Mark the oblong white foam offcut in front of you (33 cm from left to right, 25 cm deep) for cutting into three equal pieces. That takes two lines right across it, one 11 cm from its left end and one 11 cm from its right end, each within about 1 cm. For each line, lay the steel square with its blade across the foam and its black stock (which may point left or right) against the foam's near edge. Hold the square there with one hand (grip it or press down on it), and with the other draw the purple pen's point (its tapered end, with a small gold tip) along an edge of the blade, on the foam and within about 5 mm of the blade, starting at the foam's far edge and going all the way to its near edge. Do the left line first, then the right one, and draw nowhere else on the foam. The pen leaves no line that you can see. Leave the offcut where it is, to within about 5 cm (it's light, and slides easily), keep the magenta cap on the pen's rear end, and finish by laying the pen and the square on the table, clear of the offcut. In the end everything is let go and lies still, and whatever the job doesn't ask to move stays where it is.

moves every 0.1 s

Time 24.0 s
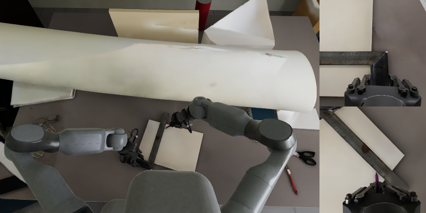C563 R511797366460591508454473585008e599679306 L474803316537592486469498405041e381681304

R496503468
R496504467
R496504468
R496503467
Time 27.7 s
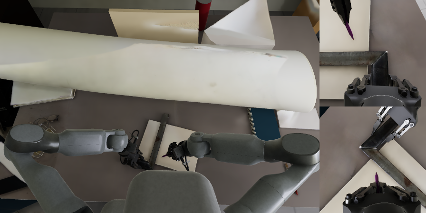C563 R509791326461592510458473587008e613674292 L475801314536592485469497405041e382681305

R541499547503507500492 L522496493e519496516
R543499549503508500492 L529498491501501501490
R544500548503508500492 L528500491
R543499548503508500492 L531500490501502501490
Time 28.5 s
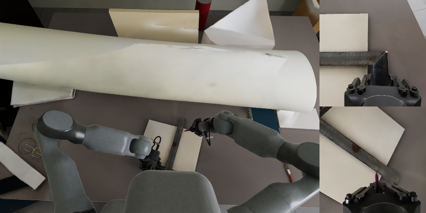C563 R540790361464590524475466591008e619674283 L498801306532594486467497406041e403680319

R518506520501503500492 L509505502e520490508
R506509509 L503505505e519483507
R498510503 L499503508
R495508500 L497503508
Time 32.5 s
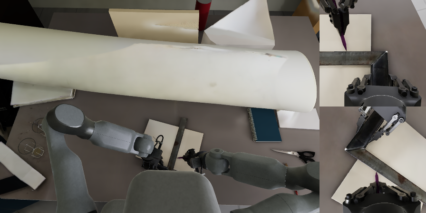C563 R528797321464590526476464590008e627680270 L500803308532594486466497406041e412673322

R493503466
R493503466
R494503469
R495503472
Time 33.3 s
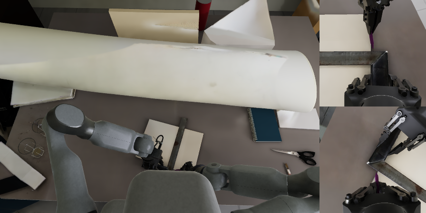C563 R524796306464590524476466591008e628682267 L500803308532594486466497406041e412673322

R503484499e503490489
R503485499
R502491500
R501496501
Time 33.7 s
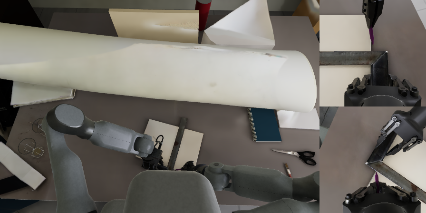C563 R525791305464590525476466591008e629679263 L500803308532594486466497406041e412673322

hold
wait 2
R504501499499501502492 L500499499
R508502499498502504492 L500497498
R518503501497505508492 L497494497
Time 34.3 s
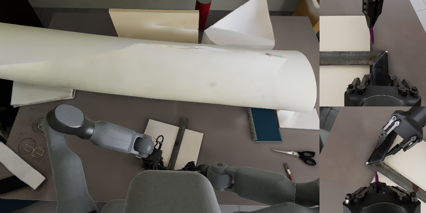C563 R526792304460589523478467592008e631682254 L500802308532594485466497406041e412672321

R524504501496507512492 L494492498e503484498
R530505503495511514492 L483494502e497480495
R532505505494512515492 L473496505
R533506505494511516492 L461499510
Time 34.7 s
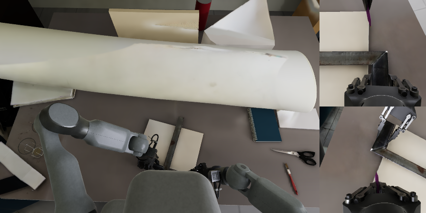C563 R535793303444580520493471595008e632694224 L493800309532593485466497406041e408667319

R534506505495511515492 L456500513
R534508502494511515492 L453501515
R532508501494510515492 L454500515499500501490
R533509501494509514492 L454500516
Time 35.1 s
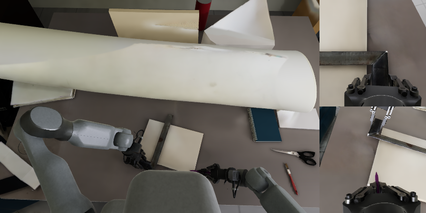C563 R547794303429567522510479597008e629699211 L475800314532593484465496407041e397663312

R532509499493508515492 L453501518
R533509499493508515492 L453501516e472498479
R533510499493508514492e499509501 L453501516e472500479
R531510499494507513492e499511504 L454500517
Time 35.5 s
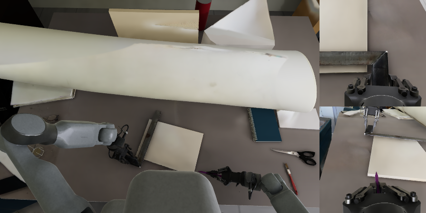C563 R558797302418551525524492597008e628702211 L457800320532593484465496407041e387661305

R529509502495508513492 L453500517499499501490
R523512501496506509492 L455501517
R517515500497503505492 L456502517
R508515501498501503492e493525497 L467504512e486506488
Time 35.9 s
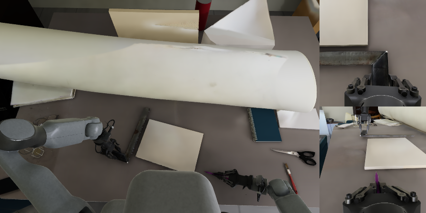C563 R566800301414542528531500595008e628705213 L442800326532593483464495407041e381661300

R503516502e489530491 L477506509e489508492
R500510506 L491508503
R500507504 L496509501
R500505502 L499507500
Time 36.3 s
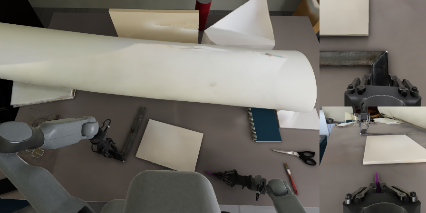C563 R566805302413542528531501595008e625714211 L436803328531593483465495406041e379664298

R500503500e492513491 L499505500
R500502499e493512491 L499502500
L499501499
R501502500 L499501499
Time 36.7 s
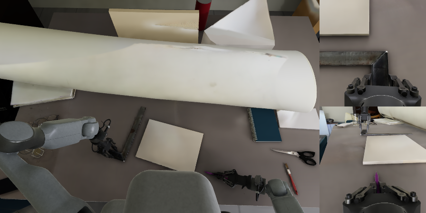C563 R566806302413541528531500595008e624717210 L436804328532593484465495406041e379664299

R501502499 L498501499
R501502499 L498501499
R501502499 L499501499
R501502499
R501502499
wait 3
R500501499500500500516 L499500499500500500516
R500501499500500500516 L499500499500500500516
R500500500500500500513 L500500499500500500514
R500501500500500499505 L500500501
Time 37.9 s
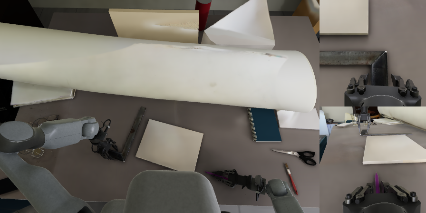C563 R566806302413541528531500595021e623717210 L436804328531593483465495406056e379664299

hold
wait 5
R500500499 L500499500
R500499499 L501498500
R500492499 L500490500
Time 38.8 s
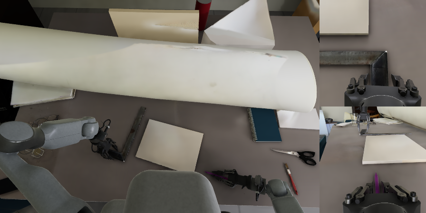C563 R567806302414542529532500595022e623716209 L436804328531593483465495406056e379664298

R500485500e498497492 L500484500
R499474509501500501510e499496494 L499474502500500500507
R498466517502501502510 L498467501500500500507
R497468519502500501518 L496463504501500500516
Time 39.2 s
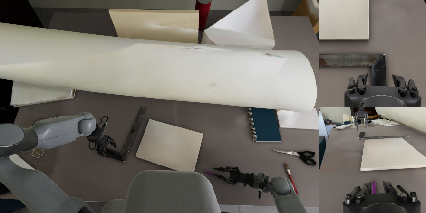C563 R567799304414542529533502595030e623714207 L435795328531593483465495406061e377659294

R498472519502499500513 L495463503500500500513
R497480514502499500508 L497472503500500500510e490492483
R497487508 L498481502e492497487
R497492504 L500490500
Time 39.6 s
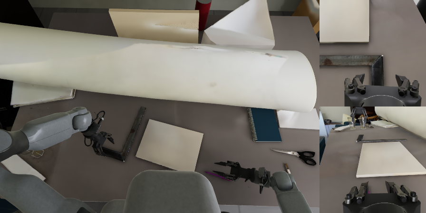C563 R567793309414543529532501595042e625712209 L433783329531593483465495406075e373655288

R498493504 L501495501
R498493503
R498494503
R498496501
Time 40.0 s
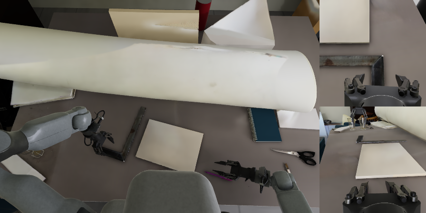C563 R567792309414542529532500595042e625712209 L433783329531593483465495407075e373655287

R498497501
R499498501
hold
hold
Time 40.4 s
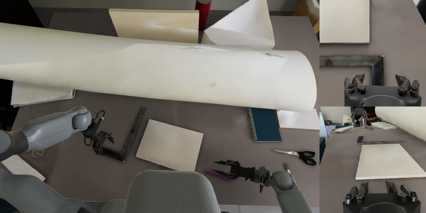C563 R567791309414542529532500595042e625712209 L433782329531593483465495406075e373655287

hold
hold
hold
hold
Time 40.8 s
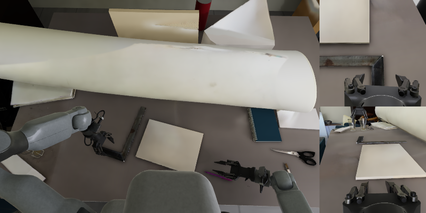C563 R567791309414542529532500595042e625712209 L433782329531593483465495406075e373654287

hold
hold
hold
hold
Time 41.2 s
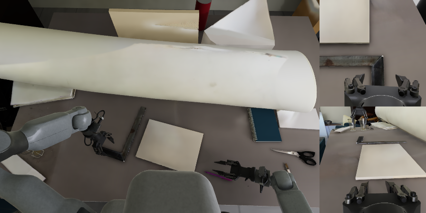C563 R567791309414542529532500595042e625712209 L433782329531593483465495406075e373654287

hold
hold
hold
